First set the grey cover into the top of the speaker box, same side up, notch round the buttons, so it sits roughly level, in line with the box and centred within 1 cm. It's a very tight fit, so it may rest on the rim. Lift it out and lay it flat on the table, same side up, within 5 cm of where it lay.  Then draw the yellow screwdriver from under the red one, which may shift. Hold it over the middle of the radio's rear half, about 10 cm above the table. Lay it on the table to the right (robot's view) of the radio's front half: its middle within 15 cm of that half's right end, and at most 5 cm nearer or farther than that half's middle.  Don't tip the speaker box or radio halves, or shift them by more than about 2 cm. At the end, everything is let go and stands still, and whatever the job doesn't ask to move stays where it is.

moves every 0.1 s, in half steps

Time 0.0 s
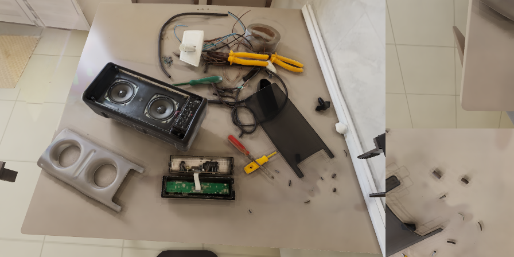C566 R603622276498600503500503400080e573597212 L388622275501600502600499500080e388604207

L521508510503508500500e511504496
R500504497 L575528533511528496500e539510489
R500506497 L634548553521550494500e567518478
R501504498 L671552556527560494500e582520470
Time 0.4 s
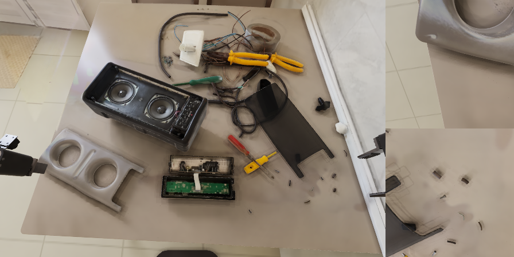C566 R603622276498600503500503400080e573597212 L406628285504599514597499474080e394606205

L669540544525556493500e579516470
L621522523515538495500e557508480
L554508505505514497500e526502491
L514500499
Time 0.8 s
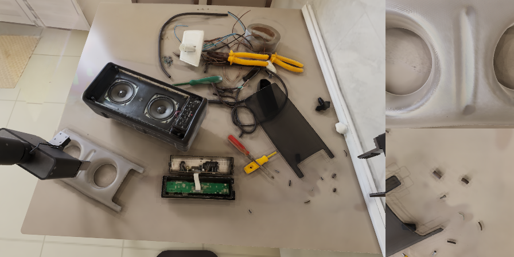C566 R603622276498600503500503400080e573597212 L425633289511597521589500454080e404608202

L503498500
hold
L506498500
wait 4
L504512498
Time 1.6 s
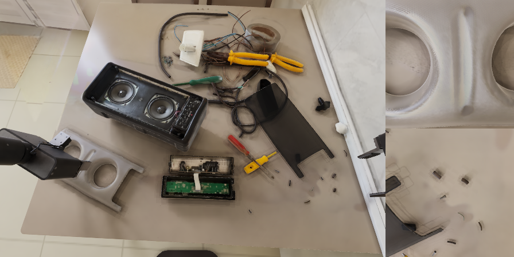C566 R603622276498600503500503400080e573597212 L425633289511597521589500454080e404608202

L507522498502498501500
L508528494
L509528492500496500500e471508491
L508524494e464506495
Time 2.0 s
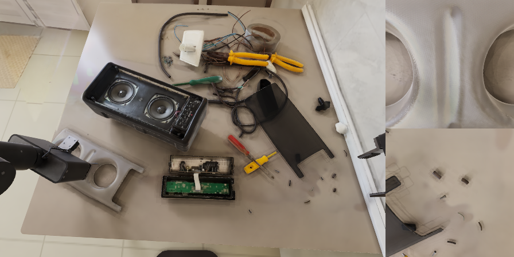C566 R603622276498600503500503400080e573597212 L428638289511597523590500456080e403609199

L497526497
L498528499
L500530497
L498530499e474504496
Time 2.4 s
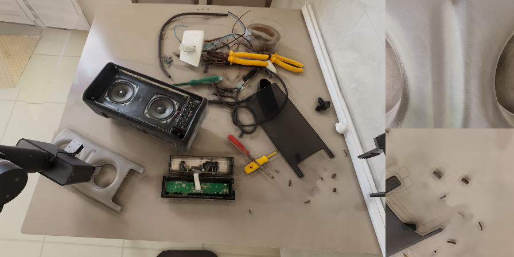C566 R603622276498600503500503400080e573597212 L428643289511597523590500456080e400610197

L498524499e470502501
L493512499499500502460
L498504499499500502460
L500500500500500500460
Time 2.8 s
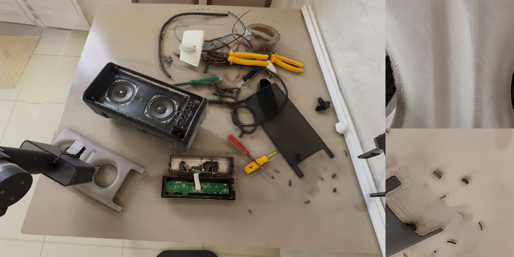C566 R603622276498600503500503400080e573597212 L428645289511597523590500456061e396611197

L500502500500500500460
L500500500500500500460
L500500500500500500460
L500458500
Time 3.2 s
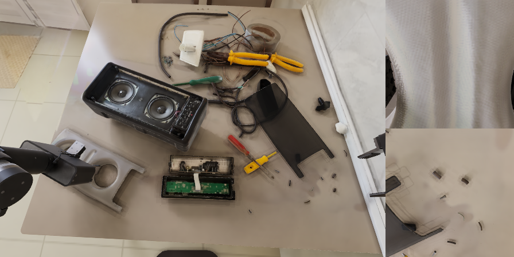C566 R603622276498600503500503400080e573597212 L428645288510597522590500456061e397610198

L500418500
L502398507
L503398505
L503396505e501468554
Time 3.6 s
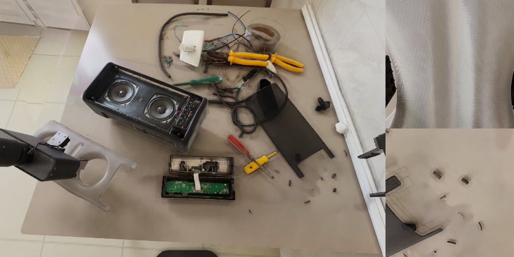C566 R603622276498600503500503400080e573597212 L428626287510597521590500456061e399606206

L503396505e498462557
L502396507
L502396507
L505438507
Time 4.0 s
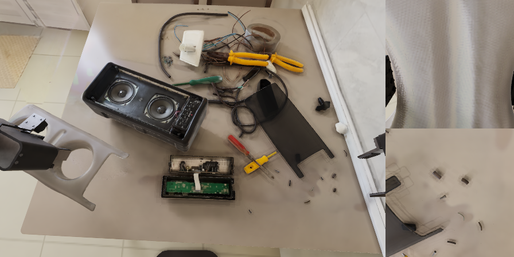C566 R603622276498600503500503400080e573597212 L428606288510597522590501456061e400599216

L503480505
hold
hold
L509498508e500494506
L536496529501504498490e500482521
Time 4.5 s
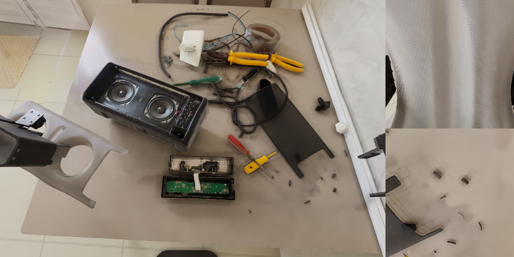C566 R603622276498600503500503400080e573597212 L430605289511597522590500456061e401596219

L570494550503510500490e500466540
L592492564503512500490e501448557
L607494572502512501490e502432568
L607500575499508502490e502418574
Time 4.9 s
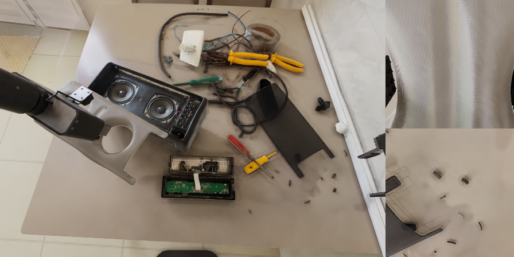C566 R603622276498600503500503400080e573597212 L451605303514597522586499449061e401585229

L597504574e504410572
L577508573499496502490e503406566
L554510569497490503490e503406561
L530510566499486504490e504410551
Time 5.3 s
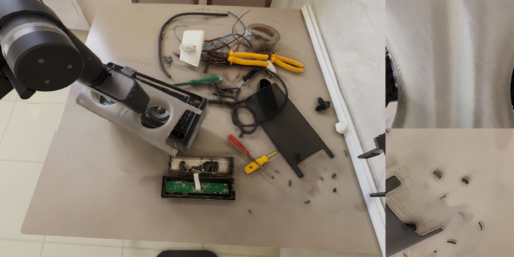C566 R603622276498600503500503400080e573597212 L467608317514597520588497453061e402568242

L510504559502486504490e501424538
L498500548502488504490e500440527
L494498532502492501490e500462516
L497496513e499486507
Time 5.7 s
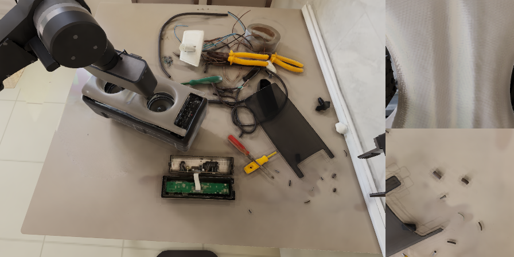C566 R603622276498600503500503400080e573597212 L468609325511597522591498459061e402557247

L497498503
hold
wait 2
L496510505
L493520505499498502490
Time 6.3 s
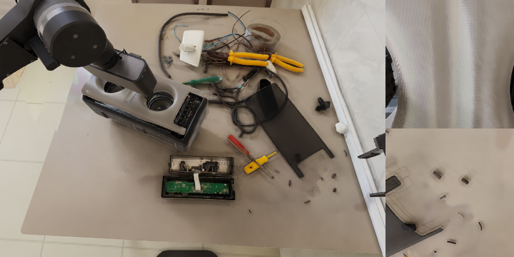C566 R603622276498600503500503400080e573597212 L467609326511597522592499460061e402557247

L490522505
L493520505
L493520505502498501490
L495518503
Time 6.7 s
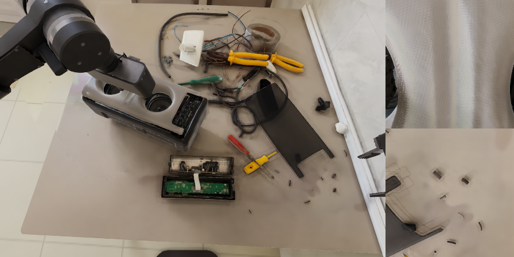C566 R603622276498600503500503400080e573597212 L466613327510597522592500461061e402558247

L496516502
L497512500
L500510500
L500506500e510508495
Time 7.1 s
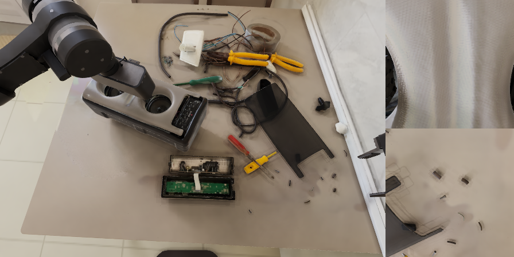C566 R603622276498600503500503400080e573597212 L465616327510597523592500461061e402559247

Le508506497
L504502498498500499520
L502500501500500500520
L500500500500500500514
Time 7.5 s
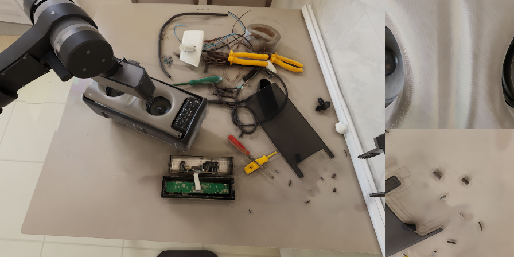C566 R603622276498600503500503400080e573597212 L465616327510597522592500461080e402559246

hold
hold
hold
L500476500
L500452500
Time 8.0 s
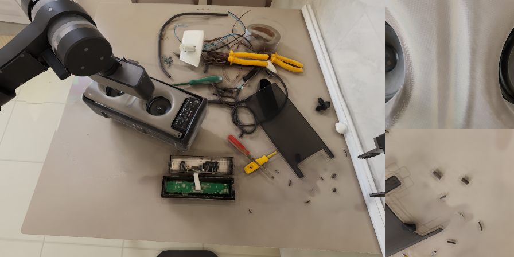C566 R603622276498600503500503400080e573597212 L465614327509597522592500461080e402559246

L500464503
L500488503
hold
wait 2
L502512501500500503500
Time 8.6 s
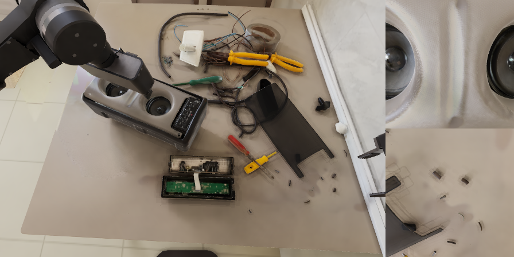C566 R603622276498600503500503400080e573597212 L465611327509597522592500461080e403557247

L502524501502500504500
L501528498502502504500
L500530497502502504500
L501530498
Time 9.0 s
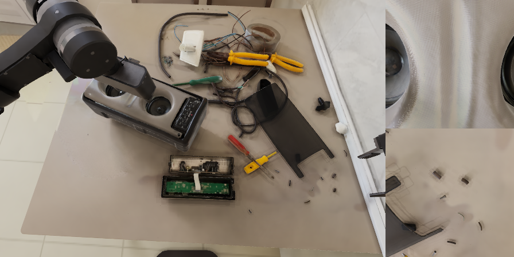C566 R603622276498600503500503400080e573597212 L465616328507597524592503461080e403559246

L501528498502502504500
L501524498
L501512498500500503460
L500504500500500500460
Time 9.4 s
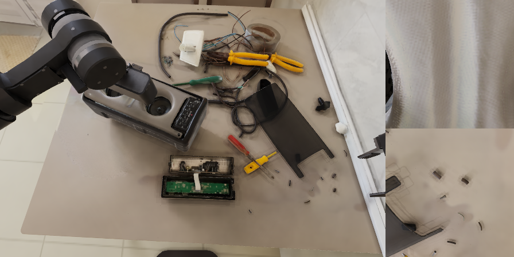C566 R603622276498600503500503400080e573597212 L465620328505597524592505460063e404560246

L500500500500500500460
L500500500500500500460
L501500498500500500460
hold
L500488500
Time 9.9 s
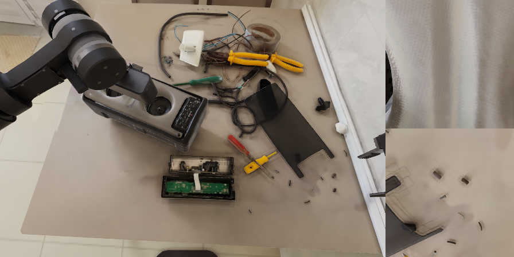C566 R603622276498600503500503400080e573597212 L465620328505597524592505460063e404560246

L500476500
L505454497500498494490
L509436492496496489490e495490503
L505458497498498493490
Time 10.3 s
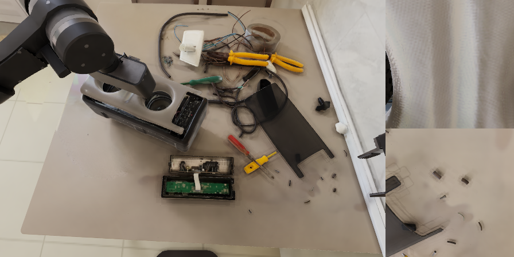C566 R603622276498600503500503400080e573597212 L466612326508597523592501462063e404559246

L503486500
hold
hold
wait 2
L500512500
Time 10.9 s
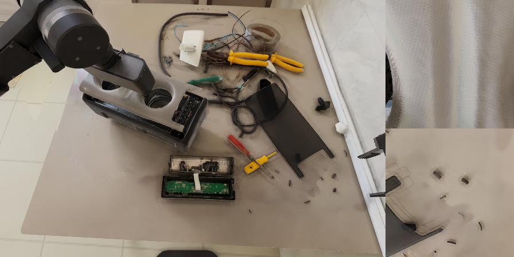C566 R603622276498600503500503400080e573597212 L466610326509597523592500462063e404558247

L498522499
L500524497
L500522497
L498520496499500502490
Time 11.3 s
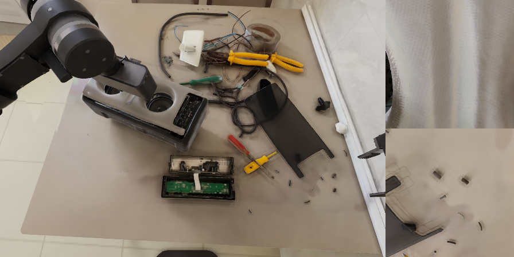C566 R603622276498600503500503400080e573597212 L466614326509597523592500462063e404560246

L497520497
L498516499
L498512499
L500510500
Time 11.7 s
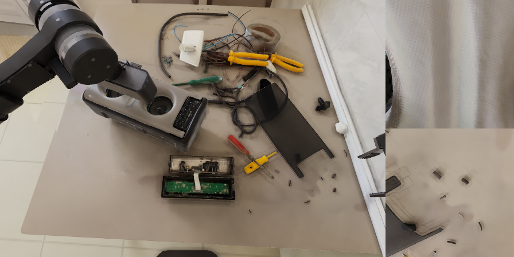C566 R603622276498600503500503400080e573597212 L466617326509597522592501462063e404561245

L500508500
hold
L498500499499500502518
L500500500500500500518
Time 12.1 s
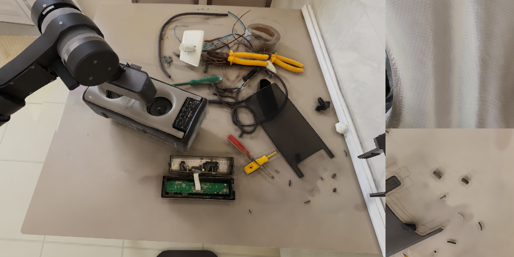C566 R603622276498600503500503400080e573597212 L465618326508597522592501462074e404562245

L500500500500500500512
hold
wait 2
L500476500
L500452500
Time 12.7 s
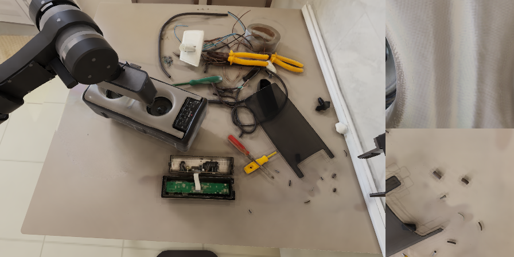C566 R603622276498600503500503400080e573597212 L465616325508597522592501462080e404561245

L502464504
L500488503
hold
hold
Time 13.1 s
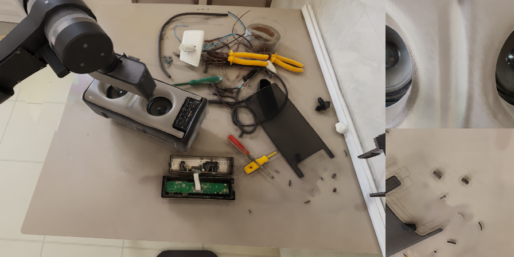C566 R603622276498600503500503400080e573597212 L466612326508597523592501461080e404559246

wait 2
L501512498
L501524498
L501530498
L503530497501500498500
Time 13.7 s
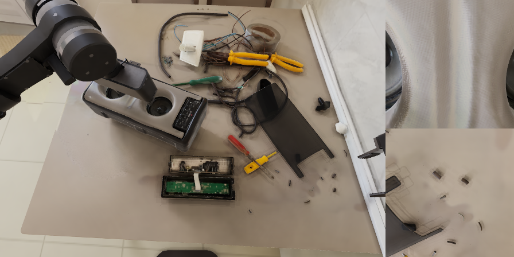C566 R603622276498600503500503400080e573597212 L466615326508597522592501462080e404561246

L501520498
L500510497500500500460
L498502499500500500460
L500500500500500500460
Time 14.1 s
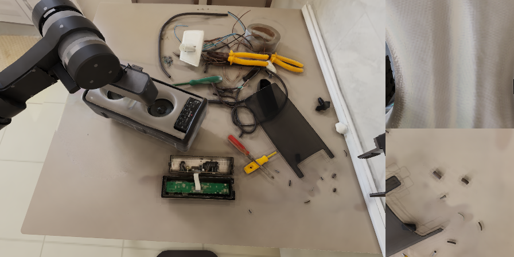C566 R603622276498600503500503400080e573597212 L466618325509597523592500462061e404562245

L500500500500500500460
L500500500500500500460
L500500500500500500460
L500488500
L500476500
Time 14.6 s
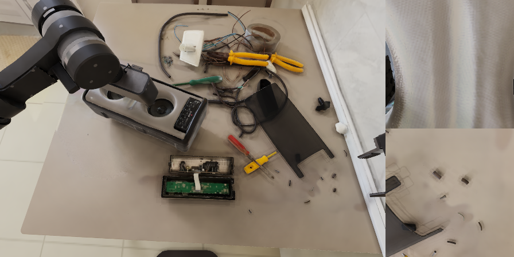C566 R603622276498600503500503400080e573597212 L467617325509597523592500462061e403562245

L500442503
L500412503500500497490
L502438504
L500480503
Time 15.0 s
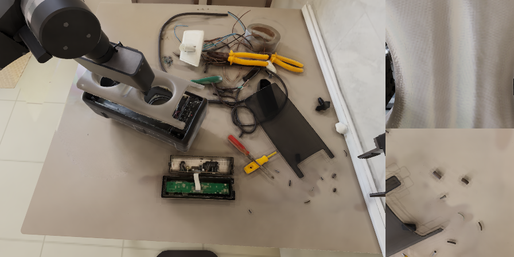C566 R603622276498600503500503400080e573597212 L467605325510597523592499461061e403557247

hold
hold
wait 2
L501498496500502500490e503504497
L506496484502508501490e506524490
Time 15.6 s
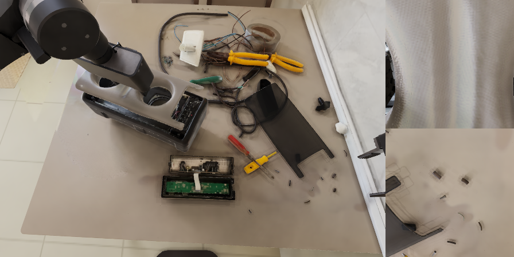C566 R603622276498600503500503400080e573597212 L466605325510597523592500461061e403559246

L509492468503516500490e513548476
L504490456504520495490e517572462
L488490447504518495490e522588447
L463492442504512495490e527596436
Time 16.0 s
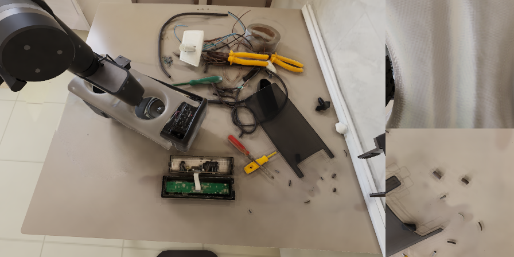C566 R603622276498600503500503400080e573597212 L463601316513596525586502449061e407573238

L436498436504506495490e526600424
L411510428501498496490e527596417
L392522420497490497490e528588413
L389530414494486498490e527574417
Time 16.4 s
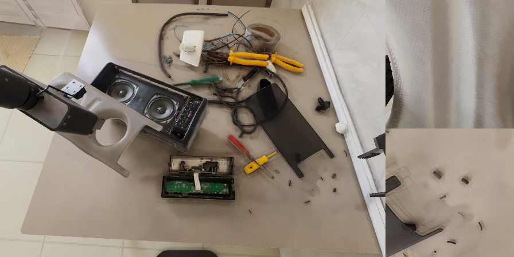C566 R603622276498600503500503400080e573597212 L442603301512596526587503451062e412591223

L399534415491486498490e522560426
L420532428491488498490e517544441
L453520454494492498490e512526462
L483508480e506510484
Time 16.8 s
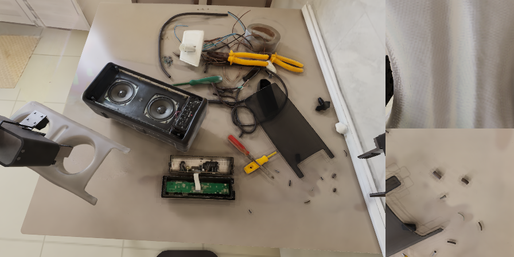C566 R603622276498600503500503400080e573597212 L428608289511597523590500457062e415599212

L497502495
hold
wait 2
L502520504e492508491
L501568508e474528469
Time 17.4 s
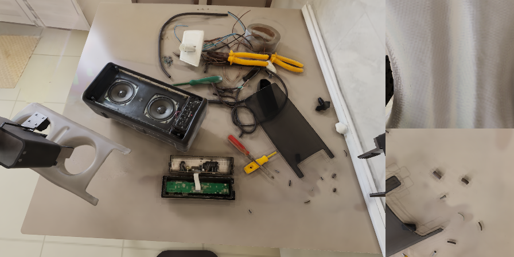C566 R603622276498600503500503400080e573597212 L428611289512597523590499457062e414600210

L499624507502500501490e452548445
L494654495e441554430
L491654479e443548432
L491604479e463528454
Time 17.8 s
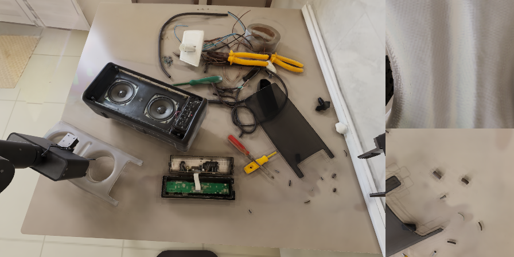C566 R603622276498600503500503400080e573597212 L428639289512596524590500457062e404609199

L493548486e482512481
L497512495
hold
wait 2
L500508503498500499490
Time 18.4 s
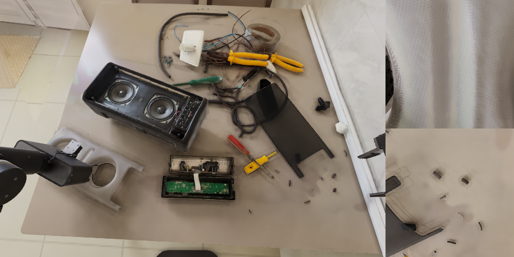C566 R603622276498600503500503400080e573597212 L428643288511597523590499457062e402611196

L500518503
L498518499
L498514499e470500503
L498508499497500500518e471498506
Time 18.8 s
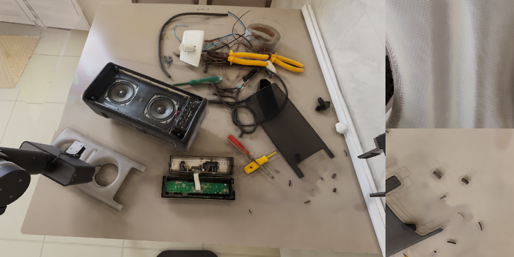C566 R603622276498600503500503400080e573597212 L428645288512597522590498457064e400611196

L493502499499502502518
L499500502500500500513
hold
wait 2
L500452500
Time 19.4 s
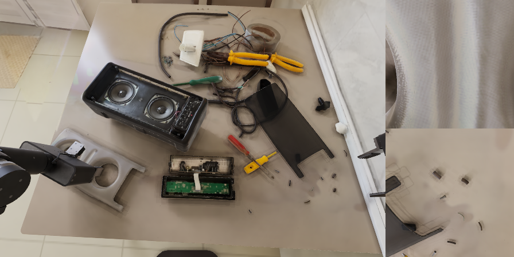C566 R603622276498600503500503400080e573597212 L427644288512597521590499457079e399610198

L500404500
L502384507
L503382508e497466561
L503428508e491476540
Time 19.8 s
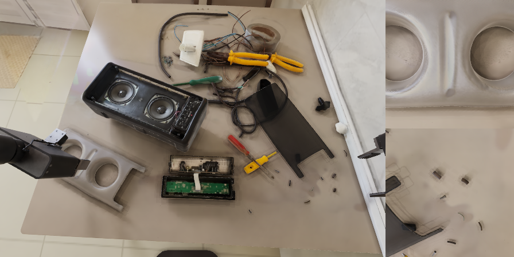C566 R603622276498600503500503400080e573597212 L428623288512597521590498457079e400605206

L498476509
hold
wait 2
R465508512500490500500e484498497
R378528540497468500500e447490491
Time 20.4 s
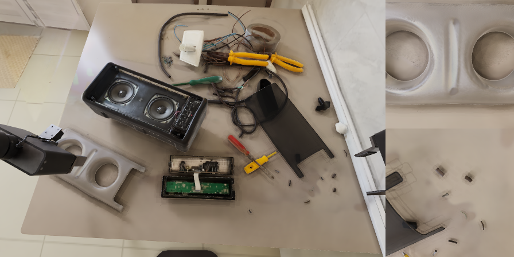C566 R598623278499600503506503400080e570596211 L428622289512597522590498457079e399604208

R278546554496444499500e408480484
R221550541497434497500e390474474
R233542514498438499500e400472471
R317524497498458499500e431478479
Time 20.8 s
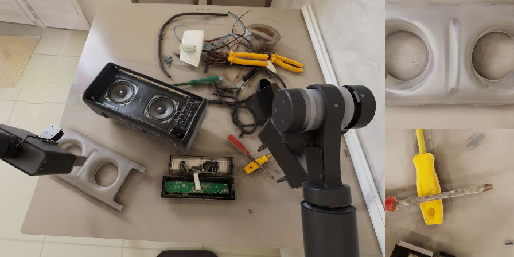C566 R548633285500600500546500411080e552592207 L428622289512597522590498457079e399604208

R423508494498484499500e470490492
R483500498
hold
hold
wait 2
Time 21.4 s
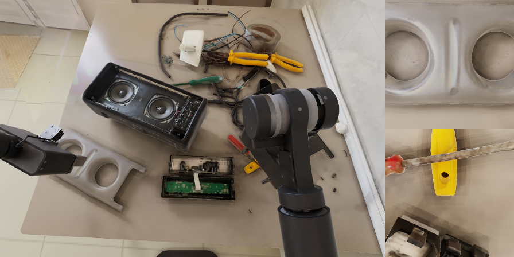C566 R542633285500600500550500413080e549591206 L428622289512597522590498457079e399604208

R499512502502498501460
R496524502502498501460
R497526500500498500475e479494487
R497528500500498500494e472490486
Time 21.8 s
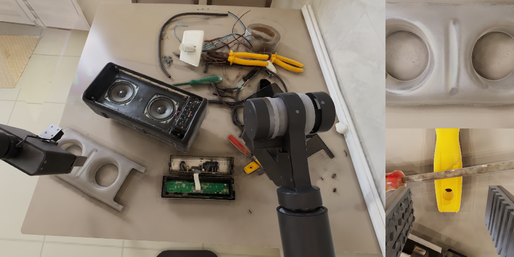C566 R543637286501600502551501414043e548591205 L428622289512597522590498457079e399604208

R490522496
R493522496
R498526499
R498530499
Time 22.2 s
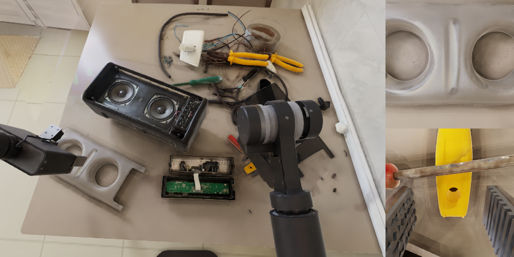C566 R541642286499600502551502414041e546591203 L428622289512597522590498457079e399604208

R498530499e488496492
R500522497e484492494
R495510496499500502460
R498502499499498502460
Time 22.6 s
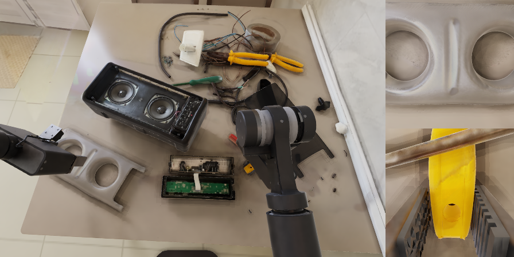C566 R542646286500600502551502414023e545591202 L428622289512597522590498457079e399604208

R498500499500498500476
R500500500500500500479
R500500500500500500479
R500500500500500500479
R506500490
R513498479
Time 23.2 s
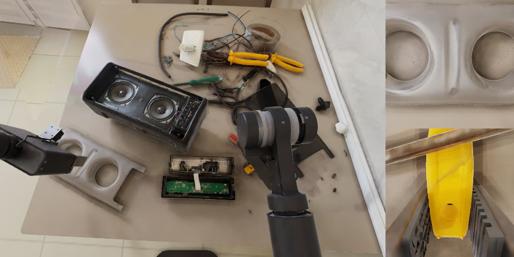C566 R542646285500600501551501414021e545591201 L428622289512597522590498457079e399604208

R514500475
R514500475
R514500475
R515500473
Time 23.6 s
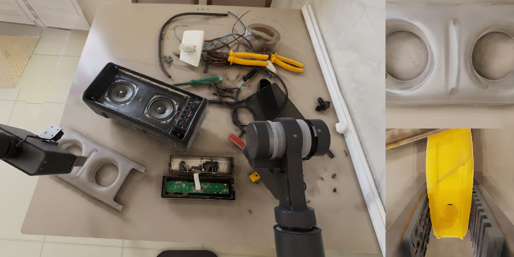C566 R546646280500600501551501414021e545594197 L428622289512597522590498457079e399604208

R513500476
R511498478
R513494476
R514494475
